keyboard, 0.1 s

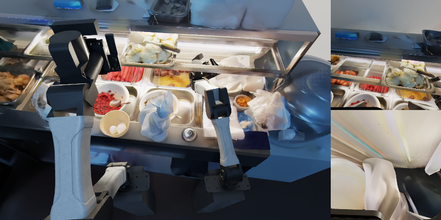R 318 774 776, 87 1 49, 28 -84 -47, 73. L -196 370 441, -4 21 98, 100 -2 4, 74. Camera 842, -2 83 55, 100 2 0

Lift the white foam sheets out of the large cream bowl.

-
